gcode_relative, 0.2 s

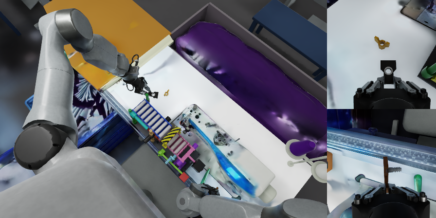R 309 -210 24, 44 -27 -85, -14 92 -37, 8. L 420 374 -6, 28 -40 -87, -79 -61 2, 23. Camera 137 -34 1086, 24 25 -94, 73 -69 0

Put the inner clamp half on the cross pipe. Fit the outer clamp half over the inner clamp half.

T1 G91 G1 X0.9 Y1.5 Z19.2 A0.2 B0.0 C0.0 S0.0
T2 G91 G1 X0.6 Y-0.9 Z9.7 A0.0 B-0.2 C0.0 S0.0
